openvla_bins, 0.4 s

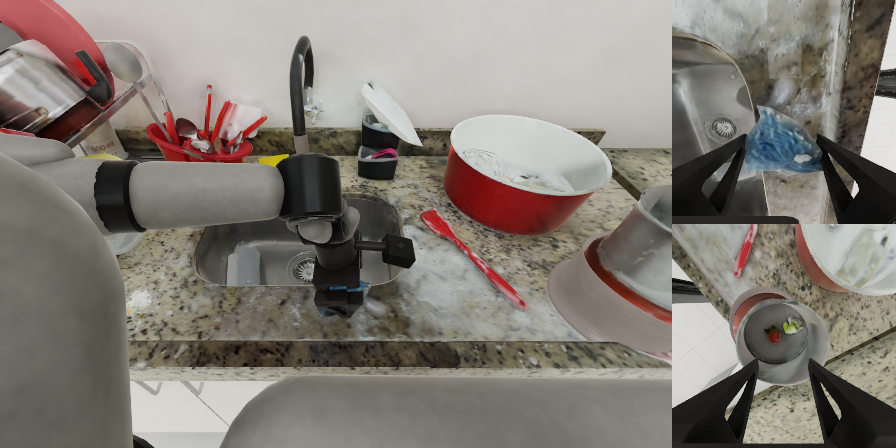R 513 -44 388, -11 65 75, 55 -59 59, 59. L 17 110 500, 17 72 67, -5 68 -73, 82. Base. Camera 476, 0 -71 -71

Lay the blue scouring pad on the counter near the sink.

128 128 128 128 128 128 169 125 146 137 127 126 128 220 128 128 128
